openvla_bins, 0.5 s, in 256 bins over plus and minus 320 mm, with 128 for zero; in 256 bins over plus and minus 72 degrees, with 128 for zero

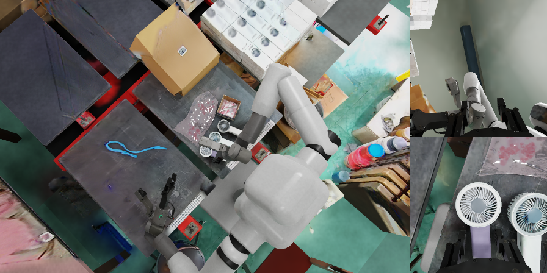R 49 85 1335, -35 7 94, 37 -91 20, 44. L -138 175 1160, 31 -91 -28, -23 22 -95, 44. Camera 1357, 0 -21 -98

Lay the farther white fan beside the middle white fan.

126 126 117 128 128 128 156 128 128 128 128 128 128 156
